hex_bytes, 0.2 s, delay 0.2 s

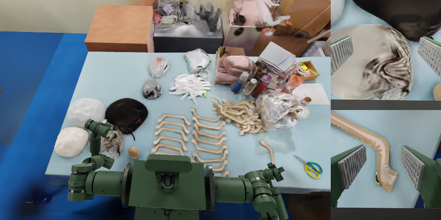R 735 1294 228, 46 87 18, 35 1 -94, 50. L -410 1213 515, 2 95 32, 100 0 -7, 85. Camera 1350, -1 88 48, 100 1 0

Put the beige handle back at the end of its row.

7CE8098417F6800817660800800800800800800000
